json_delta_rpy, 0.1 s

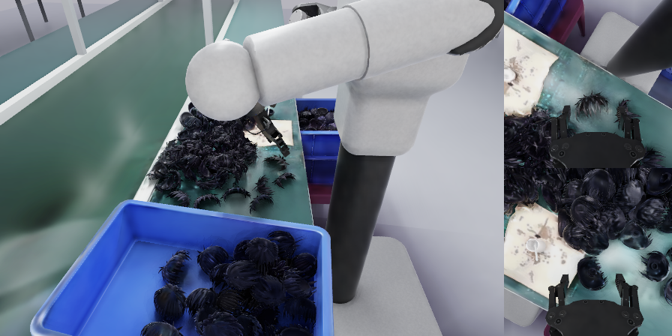R 236 -372 65, 41 22 -88, 48 -88 1, 72. L 204 -69 70, -41 -24 -88, -50 87 0, 72. Camera 229 689 537, 5 -81 -58, -100 -5 0

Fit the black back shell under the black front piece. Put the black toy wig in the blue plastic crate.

{"right": {"position": {"x": -0.1, "y": 0.3, "z": -1.0}, "rotation": {"roll": 0.1, "pitch": 0.1, "yaw": -1.0}}, "left": {"position": {"x": 0.1, "y": -0.2, "z": -2.1}, "rotation": {"roll": 0.0, "pitch": 0.0, "yaw": -0.2}}}
